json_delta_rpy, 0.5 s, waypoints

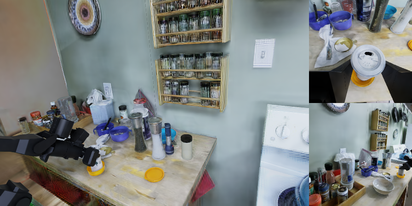R 294 -11 93, 77 -3 -64, -4 -100 0, 44. Camera -83 -604 533, 77 53 -35, 53 -84 -10

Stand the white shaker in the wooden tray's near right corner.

{"arm": {"position": {"x": 1.1, "y": -0.2, "z": 53.2}, "rotation": {"roll": 0.1, "pitch": -0.3, "yaw": 0.2}, "grip": 0.38}}
